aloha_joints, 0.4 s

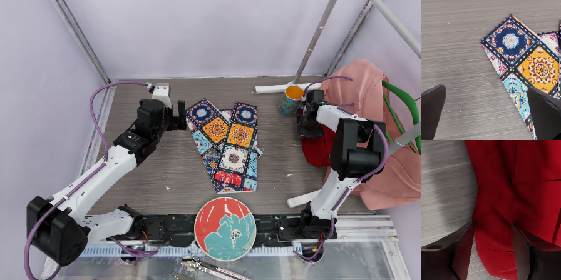R joints -7 108 69 -32 12 -3, 368 -385 22, 29 -24 -93, -12 -97 21, 43. L joints -28 69 52 -9 -18 -11, 356 170 222, 90 -13 -42, -12 -99 4, 92. Camera -111 14 857, 49 2 -87, 0 -100 -3
[-0.489, 1.206, 0.916, -0.158, -0.315, -0.192, 1.00, -0.127, 1.893, 1.200, -0.553, 0.203, -0.056, 0.47]

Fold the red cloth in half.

[-0.489, 1.206, 0.916, -0.158, -0.315, -0.192, 1.00, -0.123, 1.900, 1.198, -0.564, 0.194, -0.024, 0.17]
